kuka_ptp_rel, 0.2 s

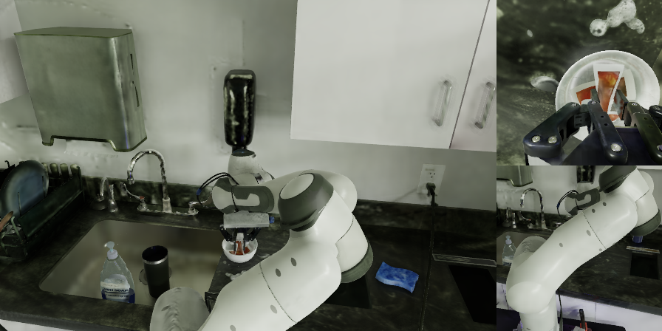R joints 107 -57 -103 -116 -61 115 23, 575 -37 38, -1 4 -100, -15 99 4, 27. Camera -404 -139 835, 89 7 -45, 7 -100 0

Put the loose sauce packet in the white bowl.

PTP_REL {A1 0.01, A2 -0.03, A3 -0.11, A4 0.01, A5 0.08, A6 0.02, A7 0.29}
GRIP(39.6)
